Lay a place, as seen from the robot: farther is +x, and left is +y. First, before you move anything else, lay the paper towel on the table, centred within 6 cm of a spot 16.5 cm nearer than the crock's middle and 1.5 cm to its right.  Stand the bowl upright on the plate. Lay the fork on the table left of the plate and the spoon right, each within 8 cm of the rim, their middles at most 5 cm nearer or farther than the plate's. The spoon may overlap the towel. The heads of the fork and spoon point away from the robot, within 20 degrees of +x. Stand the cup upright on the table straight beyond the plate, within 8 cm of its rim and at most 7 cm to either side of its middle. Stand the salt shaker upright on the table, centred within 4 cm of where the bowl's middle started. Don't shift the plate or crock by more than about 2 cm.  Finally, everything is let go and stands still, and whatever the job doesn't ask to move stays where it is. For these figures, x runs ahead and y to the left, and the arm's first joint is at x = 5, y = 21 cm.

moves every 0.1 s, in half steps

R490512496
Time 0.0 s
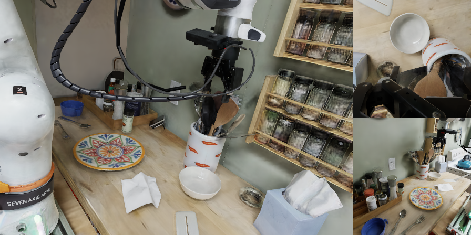C522 R535548407502600503453498588088e426469353

R480526490498500502500
R458554481496502504500
R440574473496502506500
R415600462494504506500
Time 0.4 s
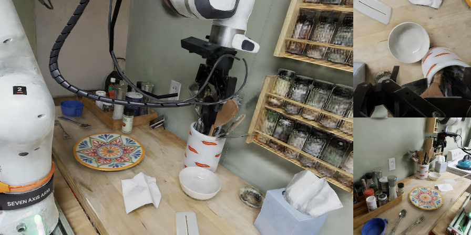C522 R530556405497600502453497588088e425469352

R397616452494504506500
R385628446492506506500
R381634442492506506500
R381632442492506506500
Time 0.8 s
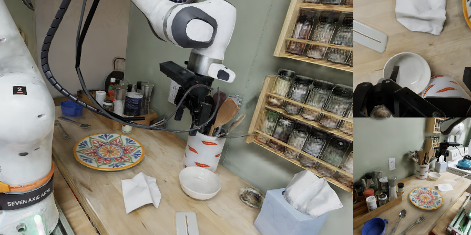C522 R515576399490599498455497589088e421470349

R383630442492506504500
R395618446492506504500
R405606450492506502500
R425584457494506500500
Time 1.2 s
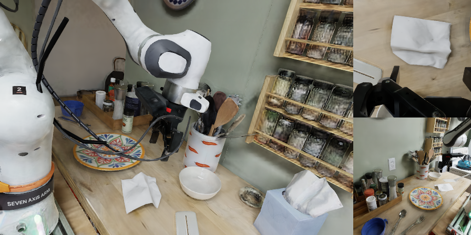C522 R499595392484599495456497590088e418470347

R439568463494506498500
R457546471496504498500
R472532477496504496500
R488514484496502494500
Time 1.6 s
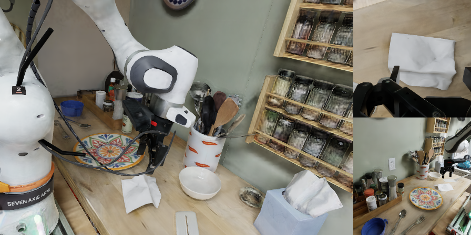C522 R491604388481598493457498590088e417470347

R496504488498502494500
R502496492498502494500
R504494492498504494500
R504494494498504494500
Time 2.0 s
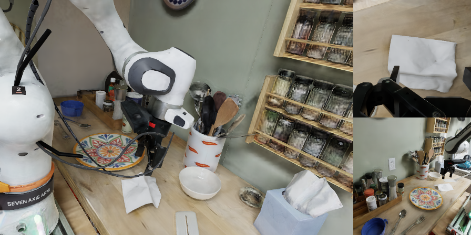C522 R491604388482598493457498590088e417470347

R504494492498502494500
R504494494
R502496496
hold
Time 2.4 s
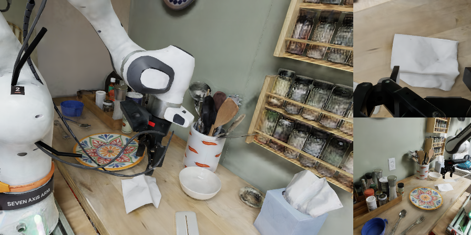C522 R491603387484598493458500591088e415471346

hold
hold
hold
hold
hold
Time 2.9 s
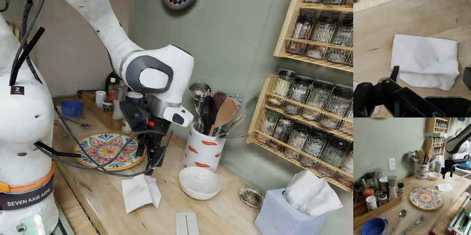C522 R491603387484598493458500591088e415471346

R504518504500500498460
R508532506502500498460
R512552510502500496460
R514568512502500496460
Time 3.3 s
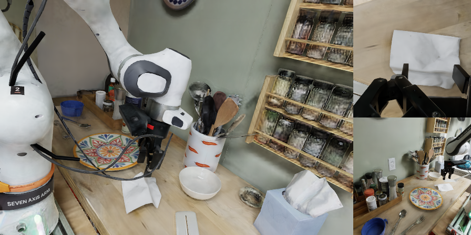C522 R493607388487599494458500591060e417470348

R514576512502500496460
R514580514502500496460
R510576512502500498460
R508572512500500500466
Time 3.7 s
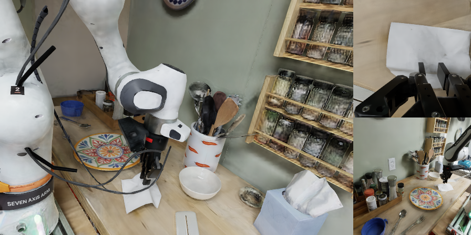C522 R495617389492600495458501591019e426469354

R504566512500500502476
R502564512500500504486
R500558512
R502552512
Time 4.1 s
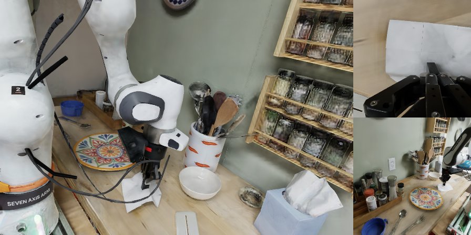C522 R496624389493600495458501591000e435469359

R515542528502502504500
R529538539502500502500
R547536561504500498500
R563536573504498496500
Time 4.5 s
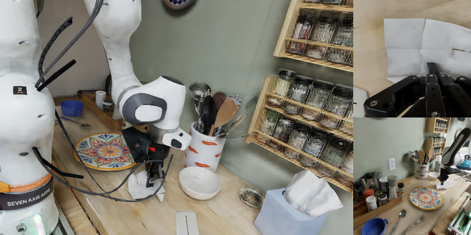C522 R500624394496600498459500591000e438470362

R567536577504498496500
R567536577502498496500
R553536561
R541538549500502500500
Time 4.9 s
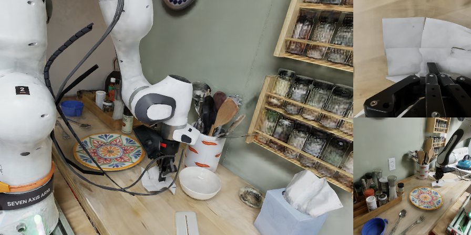C522 R509624403501600500457500590000e444471367

R523538534
R510538522
R502538514
R500536512
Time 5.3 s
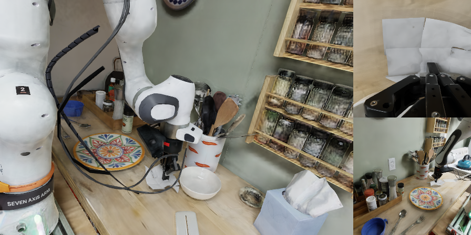C522 R511624405502600500457500590000e446472368

R498536510
R498536510
R498536510
R498536510
R498522510
R498510510498502506500
R498494510498502506500
R496480508498502506500
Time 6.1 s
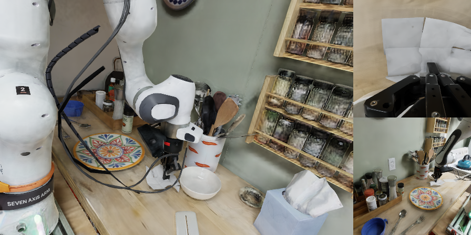C522 R512624406502600501458500591000e445472368

R498452504498502506500
R498424502498504506500
R516414486504510508539
R531410469510518510539
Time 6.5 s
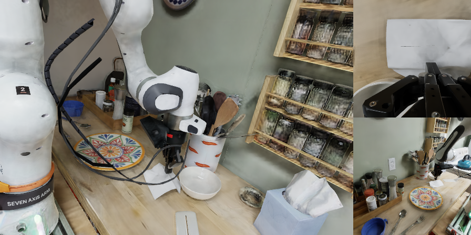C522 R513616406501600501460499592007e440470364

R561428437522530514536
R584448414532540515526
R598472404538542515517
R606490404540542515507
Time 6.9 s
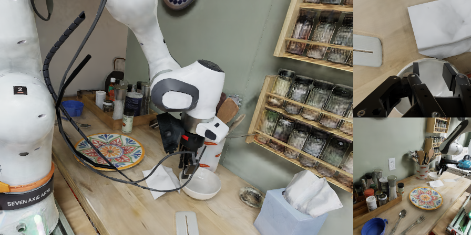C522 R525607393500599516481484597039e438470358

R597504422536536513500
R589514438530530509500
R569518461522520508500
R552518477516514506500
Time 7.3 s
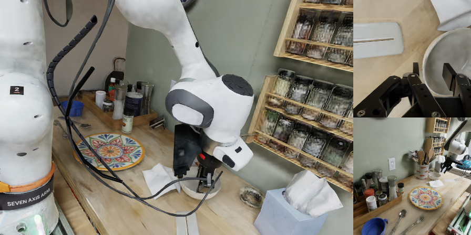C522 R536608382502595530499470595039e444471358

R534514493512506506500
R522508504510500506500
R514504508508498504500
R512502506506498504500
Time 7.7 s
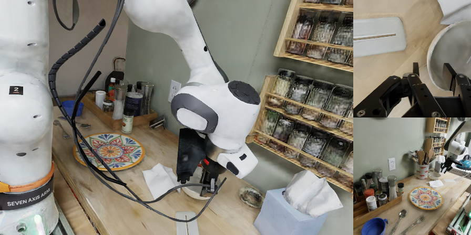C522 R538609381501595531502469595039e448472360

R510502506506496502500
R510500506506496502500
R510502504506498502500
R508502502
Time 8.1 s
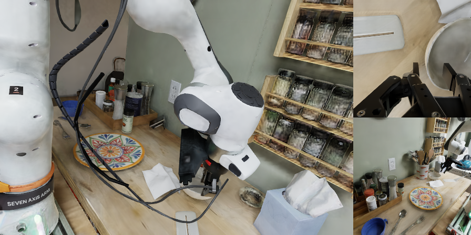C522 R539609382500594534501466594039e449472360

R504502502
hold
hold
R498500504
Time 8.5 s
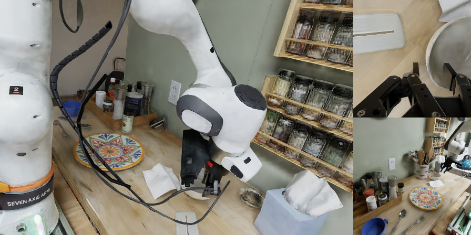C522 R540609382500594534501466594039e450472361

R498500502
R498500502
hold
hold
R498514504
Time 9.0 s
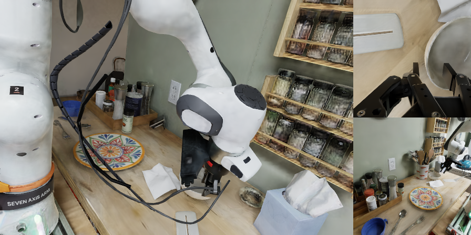C522 R540609382500594535501465594039e450472361

R498528510
R500546516
R500562518
R504560516
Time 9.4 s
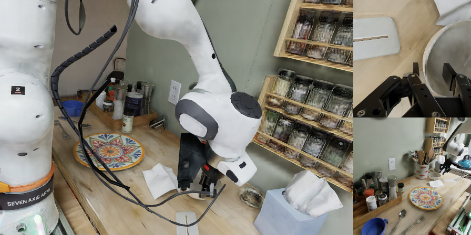C522 R538614385499593537501463593039e453474364

R508554512494498498500
R512542508494500496500
R514532506494500496500
R514522502496500496500
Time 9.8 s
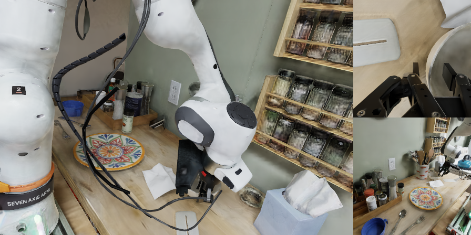C522 R538620387498593536501464593039e458476367

R512514500
R510508500
R510506500
R508506500496500496461
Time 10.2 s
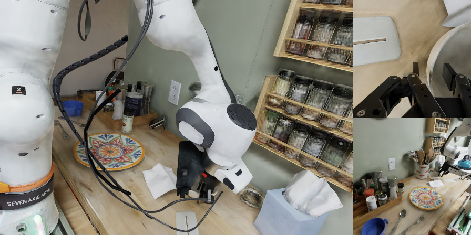C522 R539621387499593535501465594037e459476368

R506506500496500496461
R504506498498500498464
R502504496498502500474
R500502494500502500484
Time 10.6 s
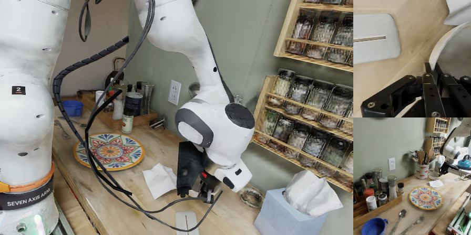C522 R540622387500594534500466594007e459476369

R500500496500502500493
R500500496500502500493
R500500496500500500493
hold
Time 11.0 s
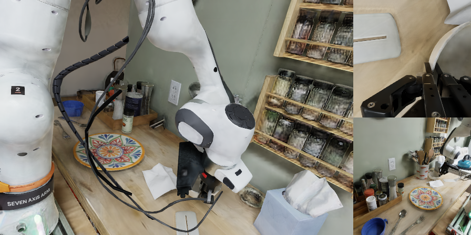C522 R540622387500594534501466594008e459476369

R496484492
R494470486
R490444476
R485418468500494500493
R485412464502486502493
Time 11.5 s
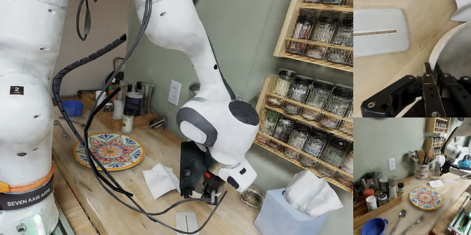C522 R541618383500595532498468595008e457475366

R483416466506478504493
R468432481506466504493
R458446493504454504493
R430458525504446504493
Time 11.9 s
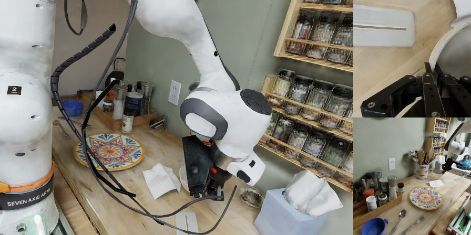C522 R539611379496595532484467593008e452473362

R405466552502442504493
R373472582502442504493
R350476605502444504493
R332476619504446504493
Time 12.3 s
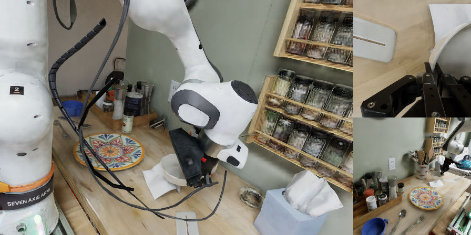C522 R526610390486594530460467586008e446471360

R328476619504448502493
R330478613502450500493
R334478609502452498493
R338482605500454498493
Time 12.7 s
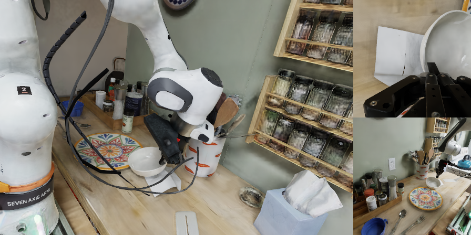C522 R503609408477594526440465572000e436470358

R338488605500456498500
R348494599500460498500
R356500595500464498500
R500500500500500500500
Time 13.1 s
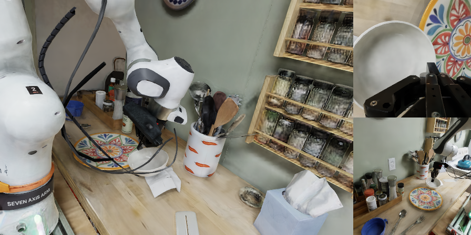C522 R484609424473594521426466558000e431469356

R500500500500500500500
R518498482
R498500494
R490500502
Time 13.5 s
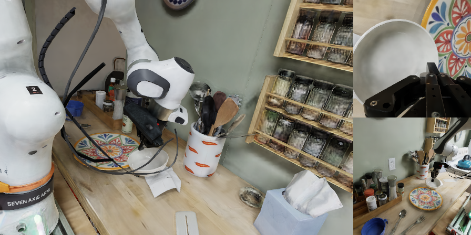C522 R486609422474594522427466559000e431469356

R490500502
R500490494498496502539
R510480484498496500539
R533470465498494496536
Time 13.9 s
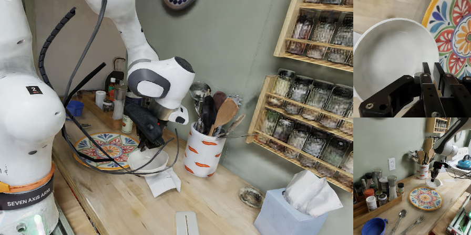C522 R487608422475594522426466559017e431469356

R555464447498494490526
R573466431500494486517
R579472425500494482507
R573480429500494480500
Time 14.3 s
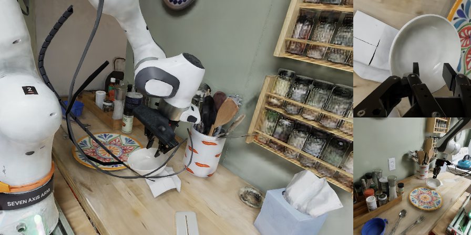C522 R499605414482596521423473558039e430469354

R567488437500494480500
R549492453500494482500
R535494463500494486500
R518496476498494492500
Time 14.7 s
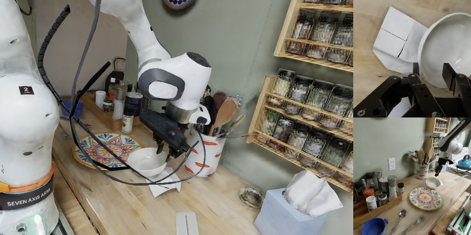C522 R507604408489597522421478557039e430469353

R506498482498496496500
R500498486
R500498488
R500498488
R500498488
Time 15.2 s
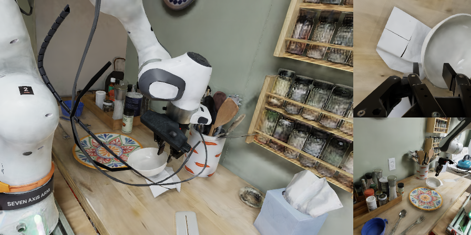C522 R508604407490597521420479556039e430469353

R498498490
R496498494
R494496498
R494498500
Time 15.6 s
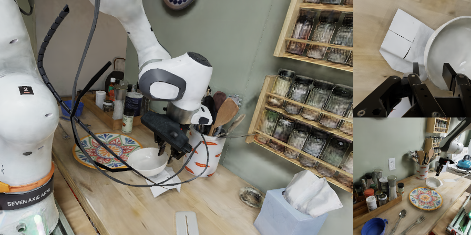C522 R508604406490597521419480556039e429469352

R494498500
R494498500
R496500502
hold
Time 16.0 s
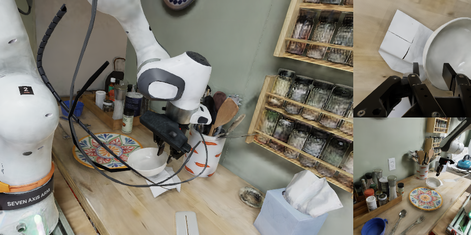C522 R507604406491597521419480556039e429469352

hold
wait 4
R502516504
R502532506
R502552510
